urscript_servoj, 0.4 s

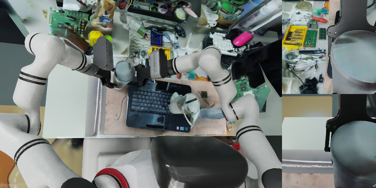R joints 57 107 -100 -71 -109 -82 130, 347 54 147, -4 60 -80, 100 5 -1, 46. L joints -33 -92 87 79 99 93 -114, 343 128 147, 3 -61 -79, -100 -6 1, 58. Camera 141 207 855, 19 -26 -95, 1 -96 27
servoj([0.9948, 1.8716, -1.7450, -1.2381, -1.9014, -1.4369, 2.2767]) # right
rq_move(69) # right
servoj([-0.5715, -1.5991, 1.5232, 1.3770, 1.7342, 1.6232, -1.9951]) # left
rq_move(21) # left

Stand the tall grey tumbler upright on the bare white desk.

servoj([1.0094, 1.8553, -1.7272, -1.2601, -1.8872, -1.4534, 2.2953]) # right
rq_move(87) # right
servoj([-0.5862, -1.5810, 1.5058, 1.3911, 1.7136, 1.6432, -2.0178]) # left
rq_move(47) # left
